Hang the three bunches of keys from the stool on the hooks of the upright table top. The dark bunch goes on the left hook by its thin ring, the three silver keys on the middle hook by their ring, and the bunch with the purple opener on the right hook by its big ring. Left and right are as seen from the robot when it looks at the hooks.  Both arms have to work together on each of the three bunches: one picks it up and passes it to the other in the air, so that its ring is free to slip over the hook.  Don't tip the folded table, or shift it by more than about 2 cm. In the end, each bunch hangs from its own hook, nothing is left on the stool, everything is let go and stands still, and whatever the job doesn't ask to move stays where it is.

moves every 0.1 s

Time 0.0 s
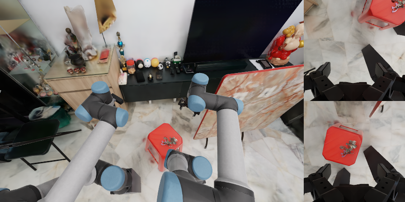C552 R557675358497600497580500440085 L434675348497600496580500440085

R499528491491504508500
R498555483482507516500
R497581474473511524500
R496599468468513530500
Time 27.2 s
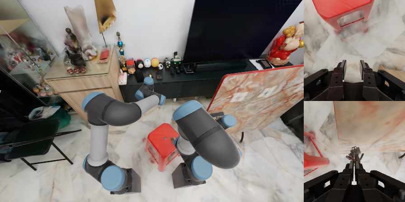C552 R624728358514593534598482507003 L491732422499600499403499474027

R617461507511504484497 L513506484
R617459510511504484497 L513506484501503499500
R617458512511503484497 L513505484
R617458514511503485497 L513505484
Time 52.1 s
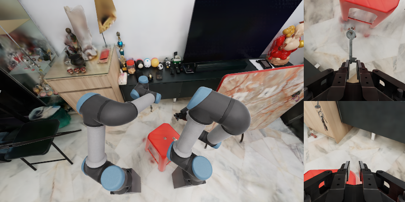C552 R547737393449567554578509562018 L481730425501600500435501424013

R408515522514483501500
R412514515513484502500
R415513511512485502500
R436510506509489502500
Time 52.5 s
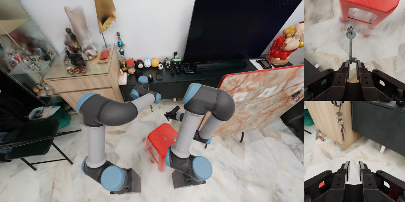C552 R525740397441560554569502573018 L481730425501600500435501424013

R456507503506492501500
R475504501503495501500
R487503500
R494502500
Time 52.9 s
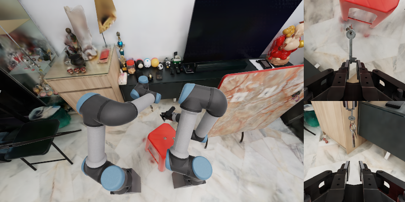C552 R517741397438557553565500576018 L481730425501600500435501424013

R496501500
R498501500
hold
hold
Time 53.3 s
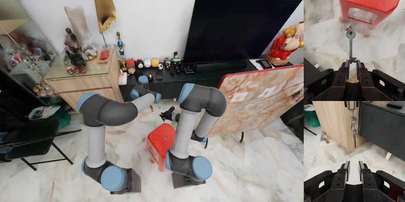C552 R516742397437557553564500577018 L481730425501600500435501424013

hold
hold
hold
hold
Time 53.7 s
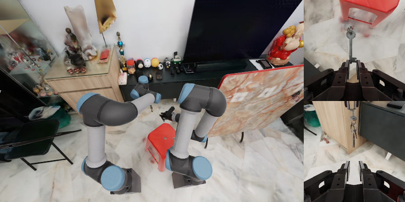C552 R516742397437557553564500577018 L481730425501600500435501424013

hold
hold
hold
hold
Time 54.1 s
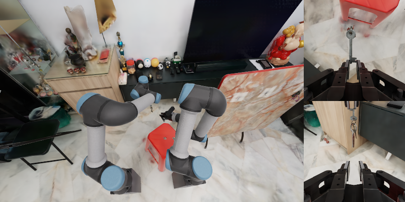C552 R516742397437557553564500577018 L481730425501600500435501424013

hold
hold
hold
hold
hold
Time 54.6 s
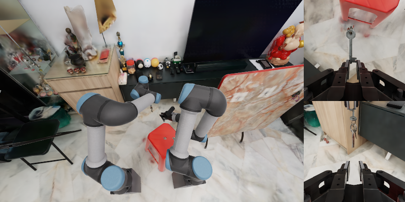C552 R517742397437557553564500577018 L481730425501600500435501424013

hold
hold
hold
hold
hold
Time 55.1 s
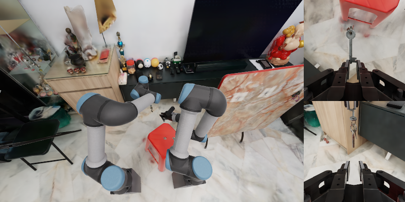C552 R517741397437557553564500576018 L481730425501600500435501424013

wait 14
R491496507498500498500 L497500495499490500490
R483493515496500495500 L494500491499481499490
R475490522494500493500 L492500486498472499490
R470487527493500492500 L491499483498467499490
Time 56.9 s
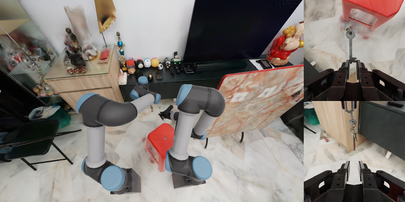C552 R514740400439561551564500576018 L481731423501600499445500416013

R466486529492500492500 L491499482498464499490
R465485530492500492500 L492500481498462499490
R467486528493500493500 L493500484499468499490
R470488526495500494500 L495499487499474499490
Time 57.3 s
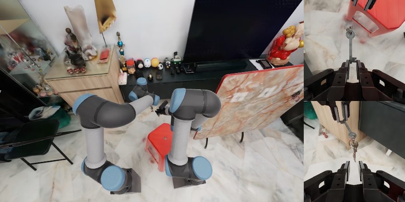C552 R506737407444568547565501576018 L479731419502600498472499404013

R475491521496500495500 L496499492500483499490
R479494518498500497500 L497498496500490499490
R482496515 L498498498500494499490
R484498514 L498498500
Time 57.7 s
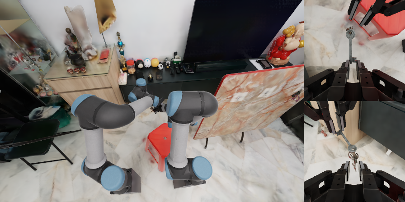C552 R500736411446570546565500576018 L479731417503600498483498402013

R488499510 L499498500
R491500507 L499498500
R495501504
R497501502
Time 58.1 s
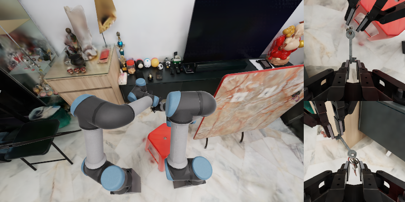C552 R498735413446570546565500576018 L478731417503600498484499401013

R498501500
R498502500
R498502500
R499501500
hold
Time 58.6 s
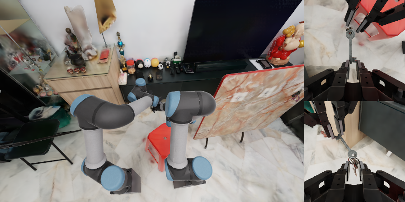C552 R497736413446571546565500576018 L478731417503600498484499401013

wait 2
R500498500
R500496500
R500496500500500500482
R500496500500500500482
R500497500500500500482
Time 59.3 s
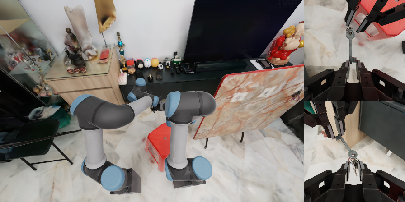C552 R497735413446571545565500576015 L478731417503600498484499401013

R500497500
R500497500500500500489
R500498500
R500498500
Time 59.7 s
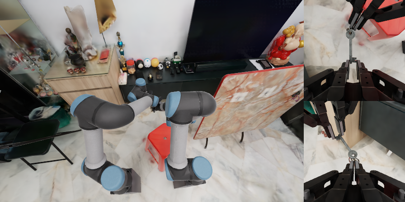C552 R497735413446571545565501576002 L478731417503600498484499401013

hold
hold
hold
hold
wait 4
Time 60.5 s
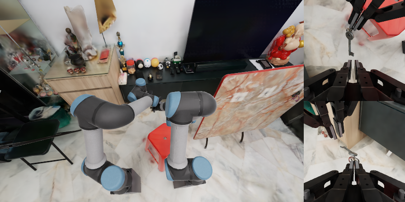C552 R497735413446571545565500576002 L478731417503600498484499401005

L500501500500500500492
hold
hold
hold
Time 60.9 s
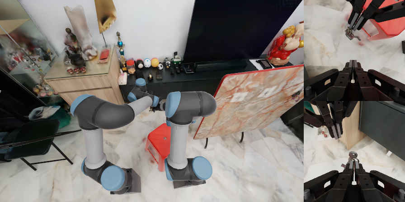C552 R497735413446571545565500576002 L478731417503600498484499401001

L498501503
L495502505500500500514
L495502505500500500515
L496501504500500500515
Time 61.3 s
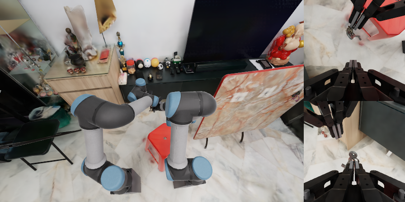C552 R497735413446571545565500576002 L478731417503600498484498401004

L496499504500500500526
L496497503500500500519
L491490509500500500512
L485484514500500500511
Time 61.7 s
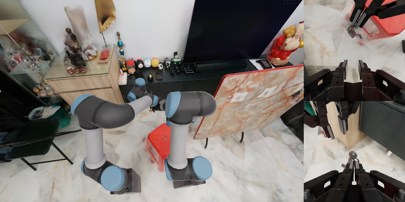C552 R497735413446571545565500576002 L477731418503600498484498401025

L480478518500500500505
L476474521
L480478517
L486484512
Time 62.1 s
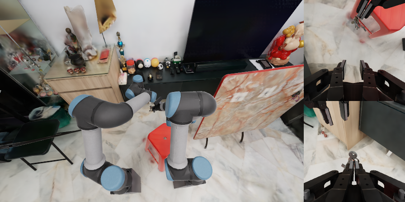C552 R497735413446571545565500576002 L472726422503600497484498401027

L491489508
L495493504
L496495503
L497496502
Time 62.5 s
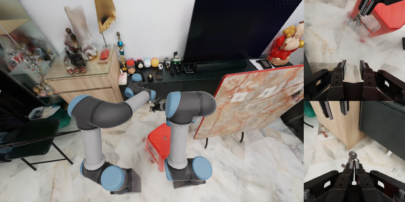C552 R497735413446571545565500576002 L471725423503600497484498401027

L498497501
L499497501
L499498500
hold
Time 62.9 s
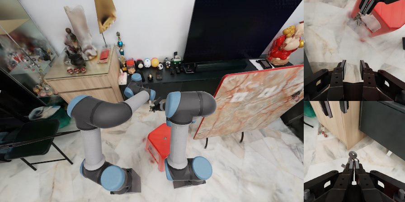C552 R497735413446571545565500576002 L470724424503600498484498401027

hold
hold
R528498495497504499498 L507504496501503500500
R557496490494507497498 L514507491501507500500
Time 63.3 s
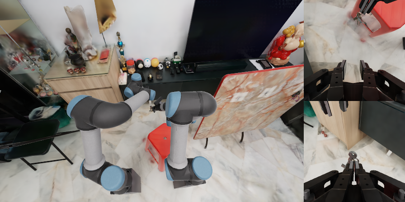C552 R499735413446571545565501576002 L471724424503600498483499401027

R584494485491510496498 L521510487501510500500
R602492481489512495498 L525512484500512500500
R609490472489513496498 L528513483500513500500
R611490464488514497498 L529513482500513501500
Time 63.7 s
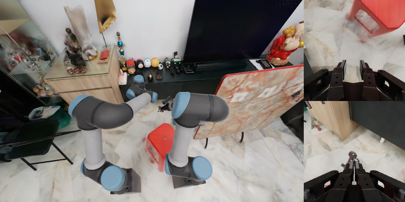C552 R522733409454577543572504569002 L476726421503600498475499403027

R610489455488514498498 L530514482500513501500
R608488448488514498498 L530514482501513501500
R602488439489515499498 L530514482501513500500
R597487431490516500498 L529514481501513500500
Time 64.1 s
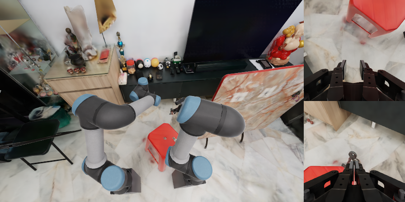C552 R548731399460582541580509560002 L483729417502600499464499407027

R590487423491517501498 L529514481500514500500
R585487417492518501498 L529514481500514500500
R582487414495520500498 L530514481500514500500
R580486412497522498498 L530514481500514501500
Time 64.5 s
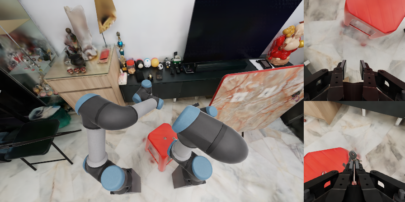C552 R571728381466585540588513546002 L490732413502600499454500411027

R583484418500525492498 L530515481500513501505
R587481424503527487498 L529516481500513501505
R594474438505527480498 L529517481500513501505
R601468450506527475498 L529518481500513501505
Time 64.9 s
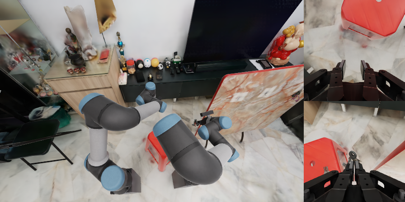C552 R593723364484586548596504527002 L497734409502600499445500417031

R604458465508526471498 L529518481500514501500
R606450475509524469498 L529518481500514501500
R605441486511523468498 L529518480500514501500
R604435493512522467498 L529518480500514501500
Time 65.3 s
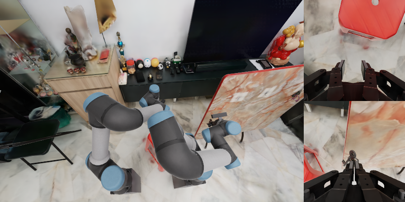C552 R618712358515582555598479506002 L504737406501600500436501423032

R601429501515521467498 L529518480500513500500
R599424507518520467498 L529518480500513500500
R594423514524518468498 L529518480500513501500
R590423520528516468498 L529518480500513501500
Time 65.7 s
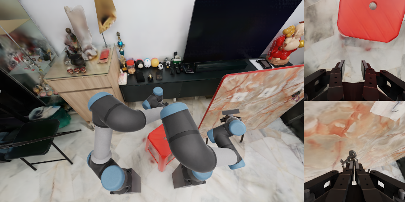C552 R643695360545565561588455484002 L511740402501600500428501431032

R578433525533513470498 L529518480500514501500
R567444529537511472498 L528518480500514501500
R546462523530507479498 L521515485499511501500
R529476517522504486498 L515512489499507501500
